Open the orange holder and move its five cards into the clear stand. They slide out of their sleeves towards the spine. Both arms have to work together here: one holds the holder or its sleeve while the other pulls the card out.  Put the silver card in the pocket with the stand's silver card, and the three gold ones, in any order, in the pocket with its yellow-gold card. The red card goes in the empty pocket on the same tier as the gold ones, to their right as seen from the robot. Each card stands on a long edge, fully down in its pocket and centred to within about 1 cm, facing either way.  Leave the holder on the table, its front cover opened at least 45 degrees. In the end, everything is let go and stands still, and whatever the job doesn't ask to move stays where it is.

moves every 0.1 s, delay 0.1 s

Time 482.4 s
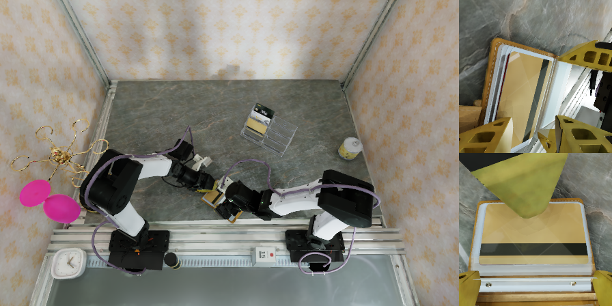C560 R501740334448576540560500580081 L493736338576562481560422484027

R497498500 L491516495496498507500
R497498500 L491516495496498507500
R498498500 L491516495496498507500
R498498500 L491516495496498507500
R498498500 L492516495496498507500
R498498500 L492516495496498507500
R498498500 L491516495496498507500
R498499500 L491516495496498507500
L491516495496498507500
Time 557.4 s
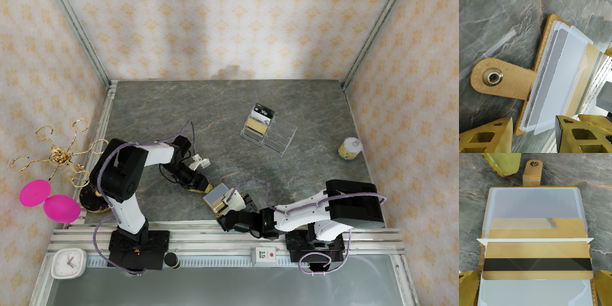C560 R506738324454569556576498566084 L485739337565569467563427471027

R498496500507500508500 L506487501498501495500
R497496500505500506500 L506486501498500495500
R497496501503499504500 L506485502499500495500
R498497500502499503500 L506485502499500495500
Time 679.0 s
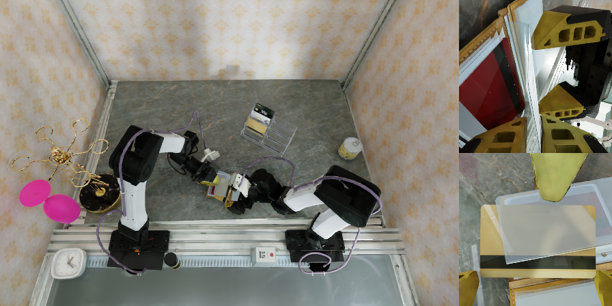C560 R506739337423560523531502595084 L497733342579543456539410482005

R501498506 L499500502
R501499505 L500500502
R501498506 L500500502
R501498506 L500500503
R501498506 L500500502501500500516
R501498506 L500500502501500500516
R501498506 L499502503501499501510
R501498506 L498506505501499503500
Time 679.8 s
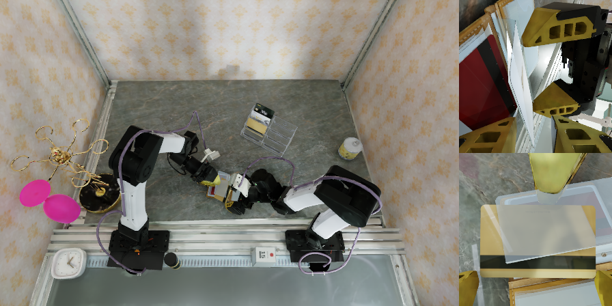C560 R506739337423560523530503595084 L497731342579541455537409482021

R501498506 L499506505501499503500
R500498506 L499505505
R500498506 L499505505
R500498506 L499505505
R500498506 L496503506
R500498506 L493500508
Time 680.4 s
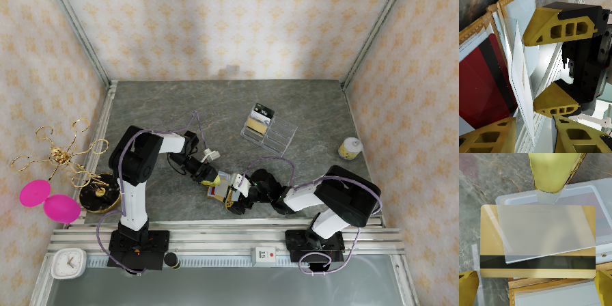C560 R506739337423560523531503595084 L497731342579542455538409482022

R500498506 L487495510
R500497505 L482491512
R499497505 L484493510
R498496505 L489498505
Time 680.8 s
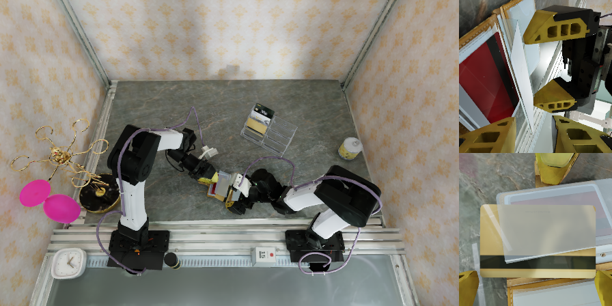C560 R507740338424561523531503595084 L494728346579543457539410481022

R498496505 L494503498
R498496505 L496505497
R498496505 L496505499
R498496505 L496506500
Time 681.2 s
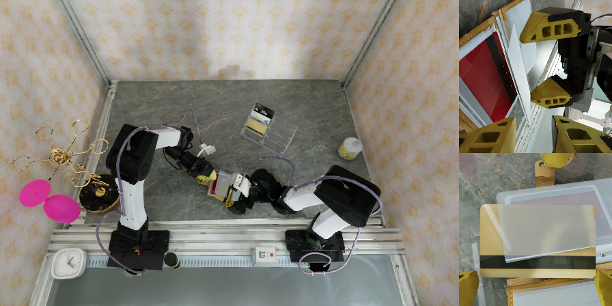C560 R507740338424561523531503595084 L493728345579543456539410482022

R498496505 L497506500
R498496505 L497506501
R498496505 L498506501
R498496504 L498506500
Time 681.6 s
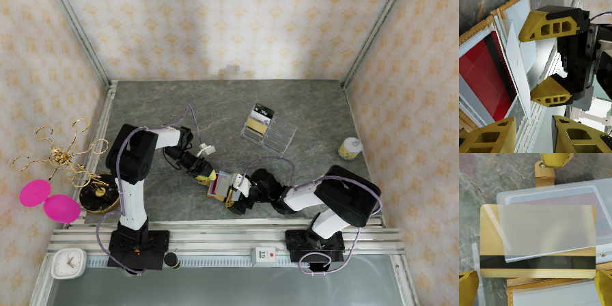C560 R507740338424561523531503595084 L493728345579543456538410480022

R498496504 L498505499
R498496504 L499504499
R498496504 L499502500
R498496504
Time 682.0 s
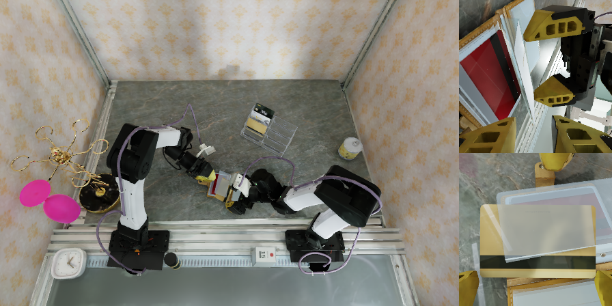C560 R507740338424561523531503595084 L493729345578543456539410481022

R498496504
R498496504
R498496504
R498496504 L500498503503498506478
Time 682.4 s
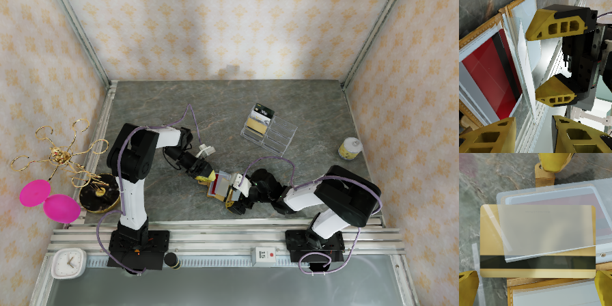C560 R507740338424561523531503595084 L492729345578543455539410481022

R498496504 L500496506506496513478
R498496504 L501494509509494518493
R498496504 L502490512513493520500
R498496504 L503491511513494520500
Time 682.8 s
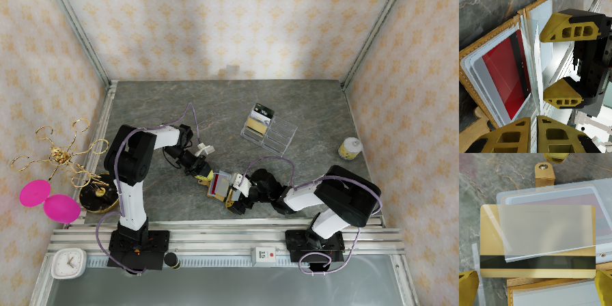C560 R507740338424561523532503595084 L491729347574554459551416481000

R498496504 L503495511512493520500
R498496504 L502497513512493519500
R498496504 L503495516513493518500
R498496504 L504492518514493516500
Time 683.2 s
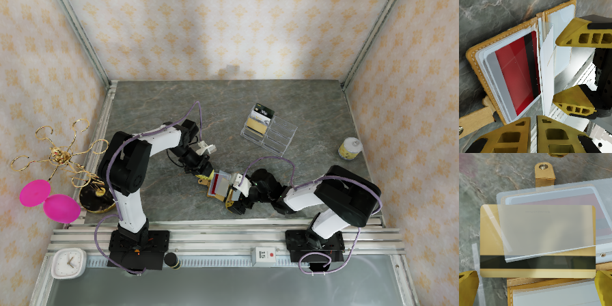C560 R507740338424561523532503595084 L491730347561571465568430478000

R498496504 L505490519515493515500
R498496504 L505491518515493514500
R498496504 L505491519515494513500
R498496503 L505492519515494512500
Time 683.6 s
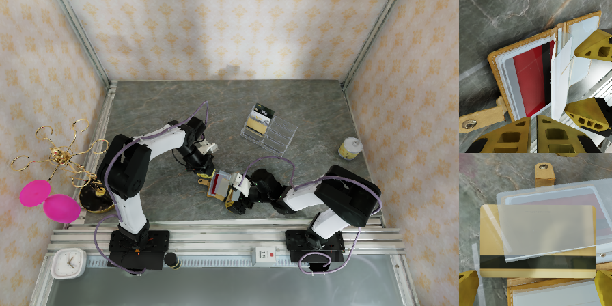C560 R507740338424561523532503595084 L490731349549583472580445476000

R498496503 L505492519515494511500
R498496503 L505493517514494511500
R498496503 L505494517513494510500
R498496503 L506492515512495506500
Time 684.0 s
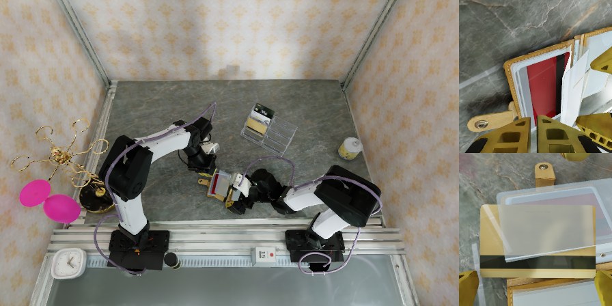C560 R507740338424561523532503595084 L490732351537590479587458475000

R498496503 L505491513510496503500
R498496503 L505491511508497500500
R498496503 L507490510508498499500
R498496503 L508489510507498498500
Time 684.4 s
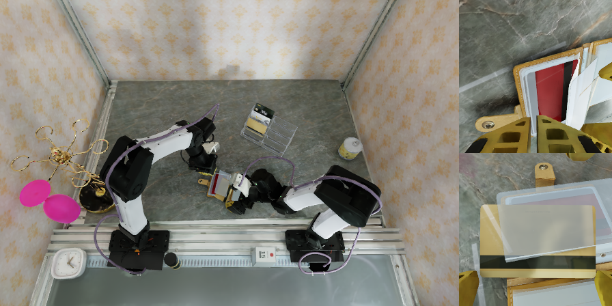C560 R507740338424561523532503595084 L489733352532593482590464476000

R498496503 L508489509507498498500
R498496503 L509489509507499497500
R498496503 L507490508506499497500
R498496503 L505492507505500497500
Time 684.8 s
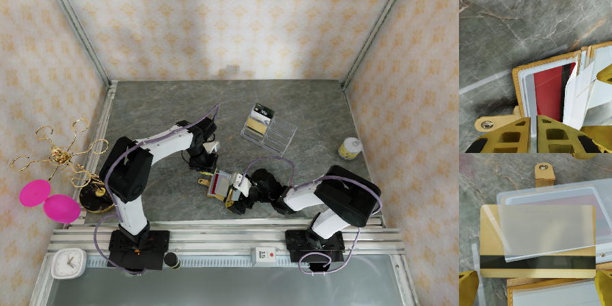C560 R507740338424561523532503595084 L490732353532594485591465476000

R498496503 L503496505503500498500
R498496503 L501499502
R498496503
R498496503
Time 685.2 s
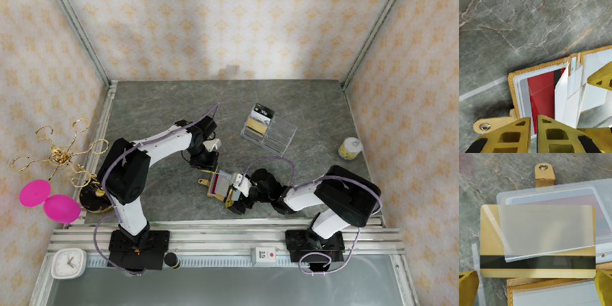C560 R507740338424561524532503595084 L491730355534593488590464475000

R498496503
R498495503 L502501499
R498494503 L505502499499499500500
R498493503 L507502499
R498491503 L508502499
R498491503 L508504500
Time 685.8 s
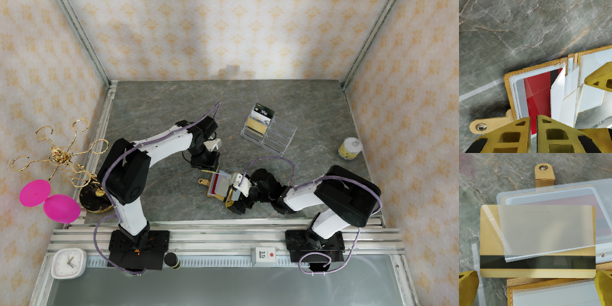C560 R507740338424561524532503595084 L492730355534593489590464475000

R498492503 L507505500
R497492502 L506507499
R496492502502499502500 L506509499498501501500
R496492502502499502500 L506511498498502502500
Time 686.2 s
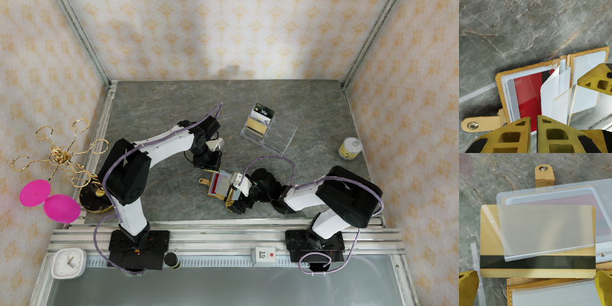C560 R507740338425562524533503594084 L495729355535593490589463475000

R496492501502499503500 L506512498498503502500
R495492501502498503500 L505514497498504502500
R495492501502498503500 L504517497497505503500
R495493500502498503500 L502517498497504503500
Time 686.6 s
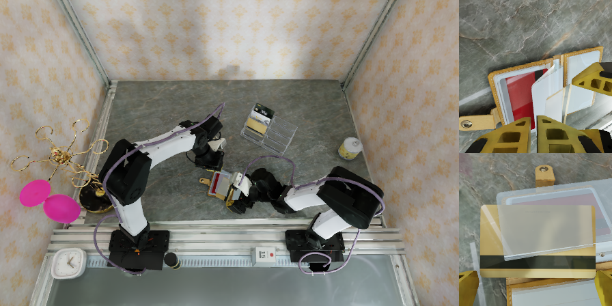C560 R508740338426563525534503594084 L497728354536593490589463473000

R495493500502498503500 L501516498497504503500
R495493500502498503500 L500515497497503503500
R495494500502498503500 L500514497497503502500
R495494500502498503500 L499514498497503503500
R495494500502498503500 L499514498497503503500
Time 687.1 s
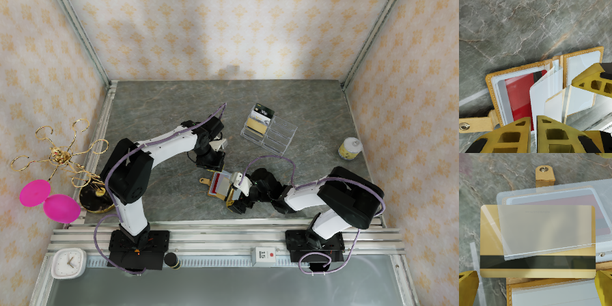C560 R508740339426563525534503594084 L497729355535593490588463472000

R496494501502498503500 L499512498497502502500
R496494501502499502500 L499508497
R496494501502499502500 L499503498
R496494501502499502500 L499503498
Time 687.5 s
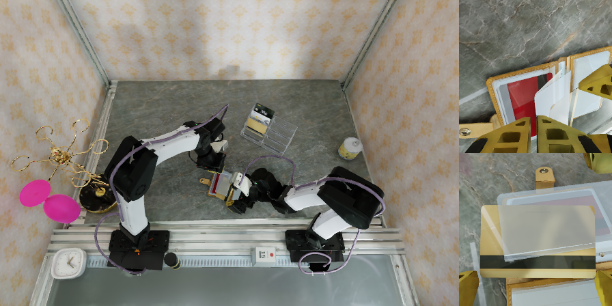C560 R508740339426563525534503594084 L497732355534593487589464471000

R496494501502499502500 L499503498
R496494501502499502500 L499502498
R496495501 L499502498
R496495501 L499502498
R496495501 L499502498
R497495502 L499502498
R497495502 L500502498
R497495502 L499502498
R497495502 L499501498
R497495502 L499501498
R497495502 L499501498
R497495502
R497495502
R497495502
R497495502
R498496502
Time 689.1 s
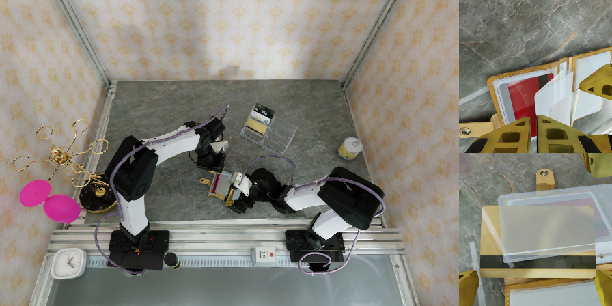C560 R508740339426563525534503594084 L497732354534593487588464470000

R498496502
R498497502
R498497501
R498497501
R498497501
R498497502
R498497501
R498498501
R498498501
R499498501
R499498501
R499498501
R499498501
R499499501
L496497502500500501522
L492494504500500501522
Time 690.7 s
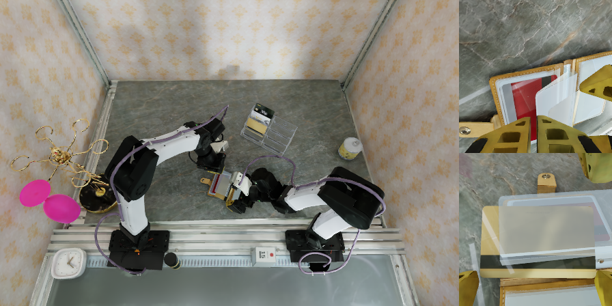C560 R507739339425562525534502594084 L497732354534593487588463470003

L489492504500501500515
R503505498498500498500 L487490504
R503506498497500498500 L485490502501500498500
R503507497497500497500 L482490500501499497500
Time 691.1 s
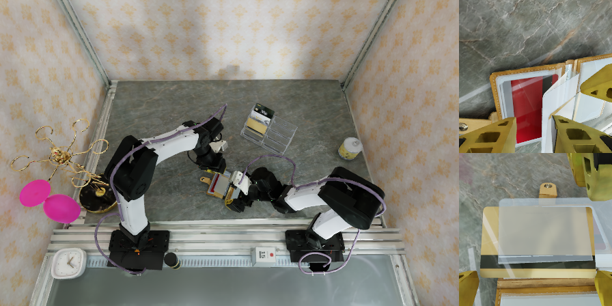C560 R506737340423559526533502594084 L497732354536592485587461471021

R504507497497500496500 L481491496501497491500
R505508499497501494500 L480490495502495485500
R507509499497502492500 L482491493502494481500
R508509499496502491500 L490488494503494476500
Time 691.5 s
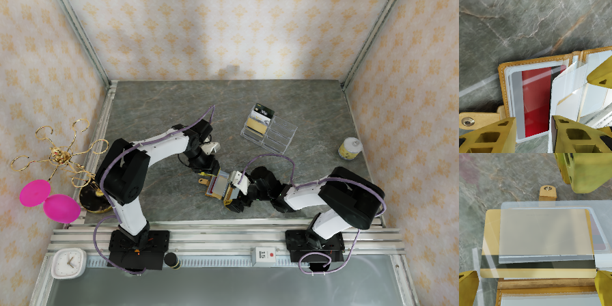C560 R505736339422558524531503595084 L490733350543589483586454478021

R509511497495502490500 L503480499507495471500
R511517495494501488500 L510474503510494467500
R513520493492501485500 L513472505510495468500
R513520492492501484500 L515473506510495470500
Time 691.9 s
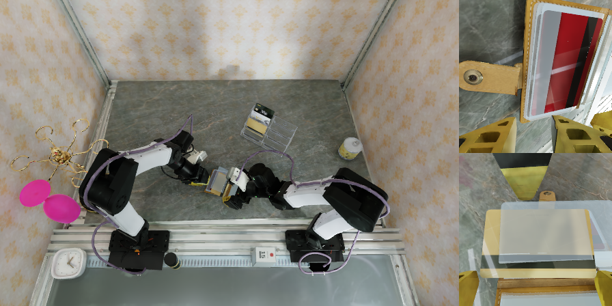C560 R504734341424560526533501594084 L485735343560578484578438488021

R513518492492501484500 L516474507509496473500
R514518490492500484500 L515475507509496475500
R514520488492500486500 L514475508509496477500
R514520487493500488500 L513476508509496478500
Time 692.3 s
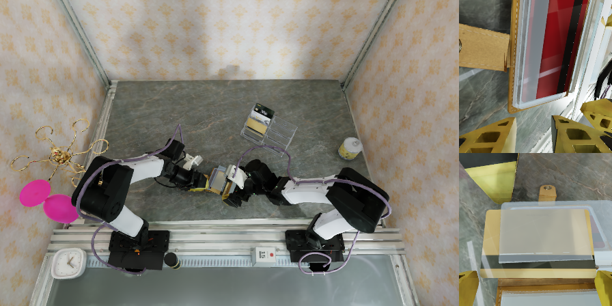C560 R504734342430567525534501594084 L486735339576564489564424493021

R513519487494500490500 L512476508509496480500
R512517488495499491500 L512477508510496480500
R510515489495499492500 L511478510510497482500
R509513491496499494500 L511478510510497483500
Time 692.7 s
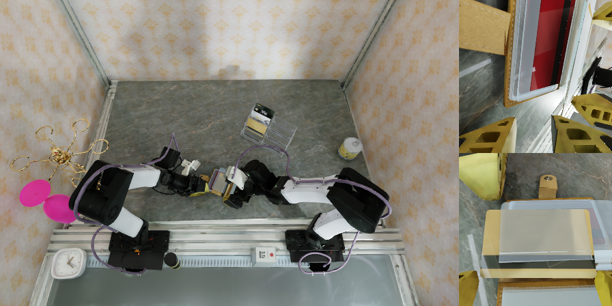C560 R505736341432570524534502594084 L487736336582556492556417496021

R507510493497500495500 L511477513511498486500
R504507496498500497500 L510479511510499487500
R503505497 L510481510510499488500
R502503499 L510482509509500489500
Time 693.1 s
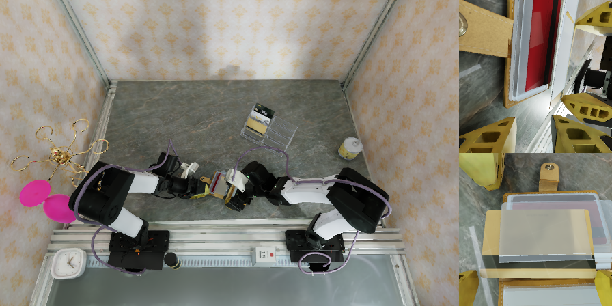C560 R507738339435573521534503594084 L488736336587550496550413497021

R501502500 L509483509509500491500
L509482511508501492500
L507484510508501493500
L507485508507502494500
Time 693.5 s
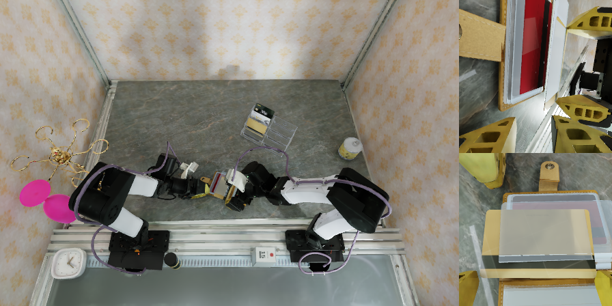C560 R507738339436574521534503594084 L488735336588547499547412496021

L506486507506502495500
L505488506505502496500
L504490506505501497500
L504491506504501497500
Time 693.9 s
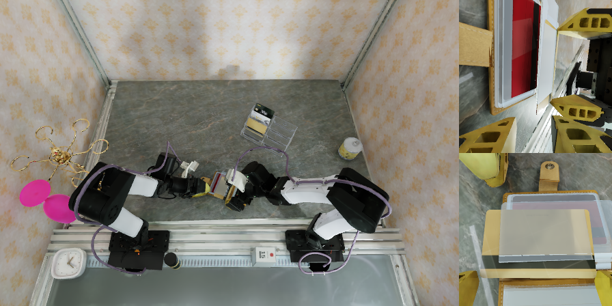C560 R507738339436574521534503594084 L489734337590544499544410493021

L503493506504500498500
L502494505
L501496504
L501497502
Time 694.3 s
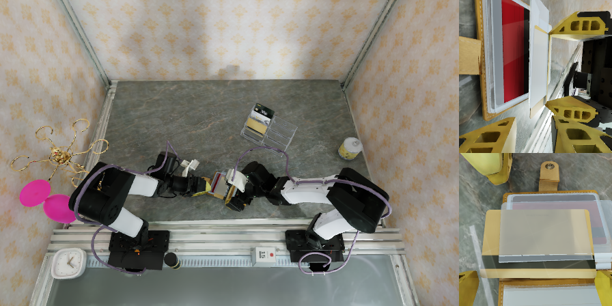C560 R507738339436574521534503594084 L490732338591543499542410491021

L500498501
hold
hold
hold
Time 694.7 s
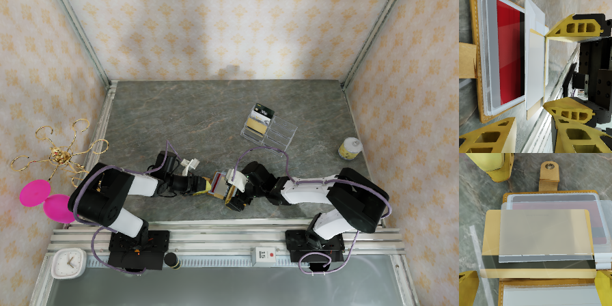C560 R507738339436574521534503594084 L490732338591542500542410490021

hold
R500501499501500503500 L502500501
R500501500502500506500 L504500502500501501500
R499501499503500508500 L506499503500502501500
R497499499503499510500 L507500504
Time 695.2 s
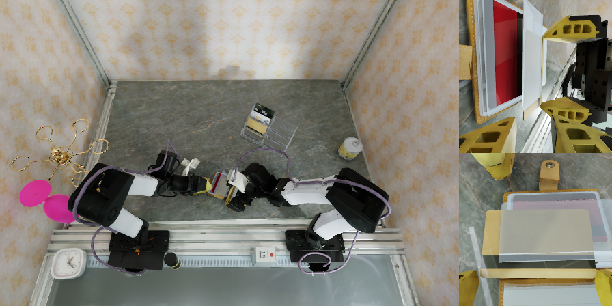C560 R508739339434572522534502594084 L491730339591541500541410488021

R496497500503499511500 L506503502498502501500
R496496500503499512500 L505506500496502502500
R496496500503499509500 L505508501496502502500
R495495500502500507500 L505508500495502503500
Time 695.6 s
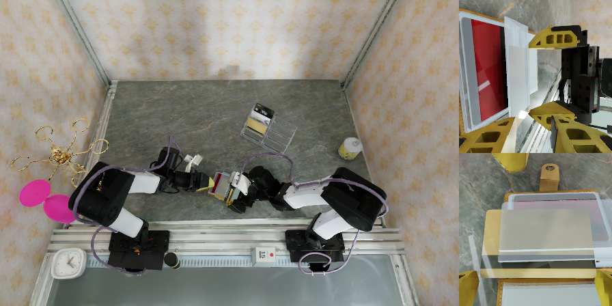C560 R508740339429566524533502594084 L493728341591540499540410485021

R495494501501500505500 L503510497495502503500
R497495500500500504500 L501511495495501503500
R499498499 L499513494494500503500
R499499498 L498513494494500503500
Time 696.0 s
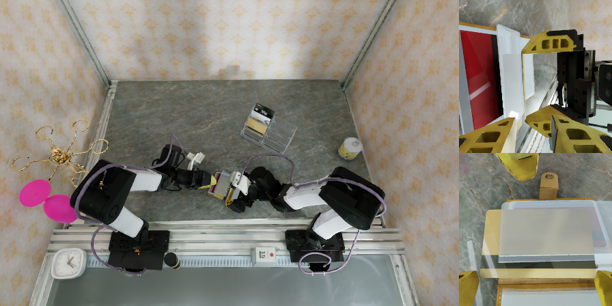C560 R507739339427563525533501594084 L494727342592540498539410483021

R499499498 L498513494494500503500
L498513495494500503500
L498511495495500503500
L498507496496500502500
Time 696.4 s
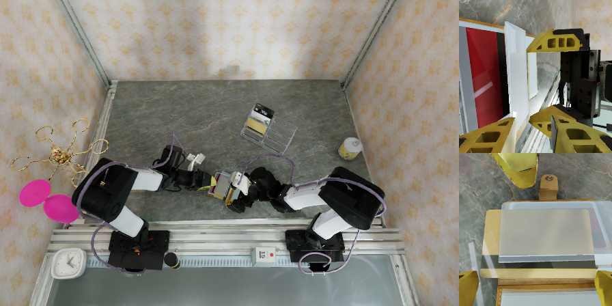C560 R507739339426562525533502594084 L494729341591541497540410486021

L499504497
L499503498
L499503499
L499502499
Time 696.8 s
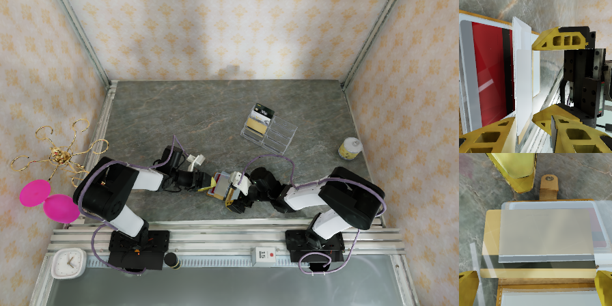C560 R507739339426562524533503594084 L494730341591542496541410488021

L499502499
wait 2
L496504498
L493507498
L492508497
L492509495
R499498501 L492509494
R499498501 L494506495
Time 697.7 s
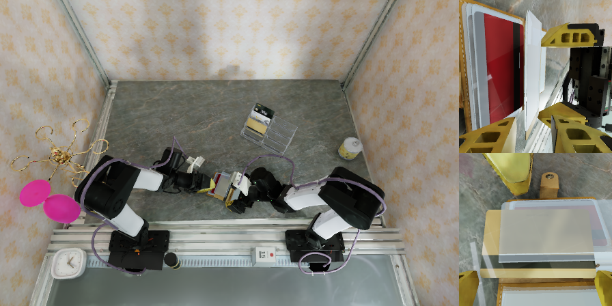C560 R507739338426563524533503594084 L493732340590543495542410490021

R499498501 L496504496503501499500
R499498501 L500501498504501498500
R499498501 L503499499504501498500
R499498501 L504498501504501498500
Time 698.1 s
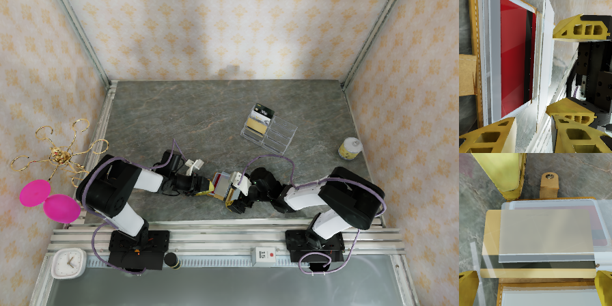C560 R507739338426563524533503594084 L492735338590544494544410492021

R499498501 L503497503505500498500
R499499501 L502497503504500498500
R499498501 L501497503504500498500
R499499501 L501498503504500498500
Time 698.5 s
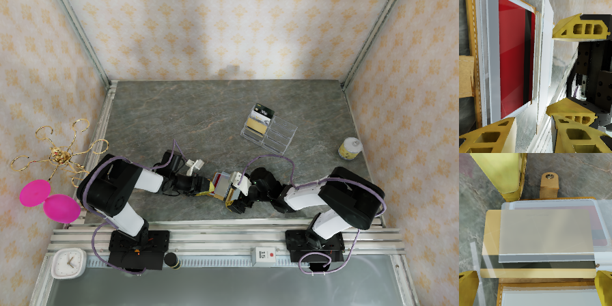C560 R507739338426563524533503594084 L492735338590544494543410491021

R499499501 L501498503504500498500
R499499501 L501498502503500498500
L501498501
R499499501
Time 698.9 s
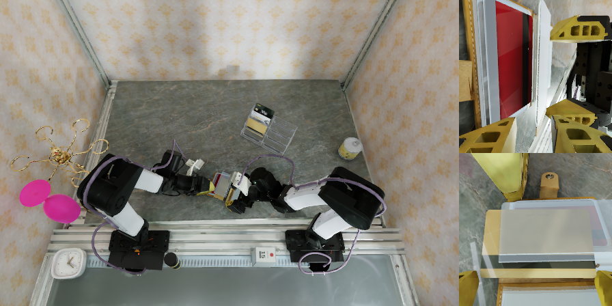C560 R507739338426563524533503594084 L493734338590543495542410489021

hold
hold
R499499501
hold
